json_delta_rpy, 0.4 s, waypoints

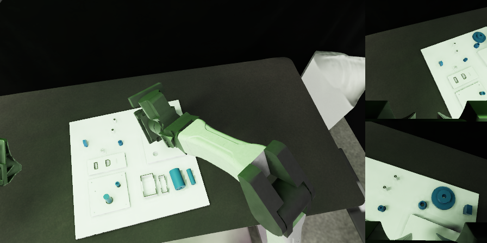R 432 1 82, 66 27 -70, 38 -92 0, 37. L 326 349 207, 64 -25 -73, -34 -94 3, 35. Camera 14 -4 827, 50 -9 -86, -19 -98 0

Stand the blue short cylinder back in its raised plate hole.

{"right": {"position": {"x": -40.5, "y": 42.2, "z": 24.0}, "rotation": {"roll": 0.2, "pitch": -1.0, "yaw": 8.9}}, "left": {"position": {"x": 0.2, "y": 0.1, "z": -0.4}, "rotation": {"roll": 0.6, "pitch": 0.2, "yaw": 0.1}, "grip": 0.46}}
